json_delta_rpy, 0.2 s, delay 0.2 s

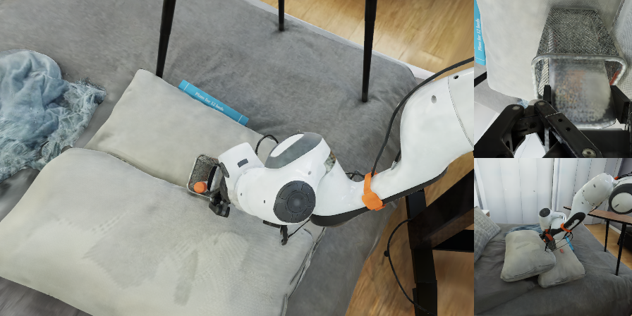R 794 116 -200, 44 -43 -79, 23 90 -36, 61. Camera 716 499 682, 3 -45 -89, -100 -8 0

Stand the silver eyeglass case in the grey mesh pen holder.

{"arm": {"position": {"x": 0.5, "y": 0.0, "z": 0.0}, "grip": 0.24}}
